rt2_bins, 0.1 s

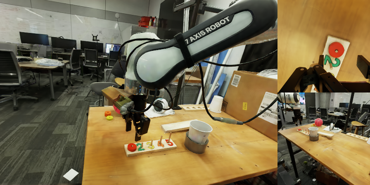R 516 388 80, 0 0 -100, 94 34 0, 57. Camera 106 510 387, 91 -28 -32, -26 -96 11

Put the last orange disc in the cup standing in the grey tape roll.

0 128 128 122 128 128 128 77
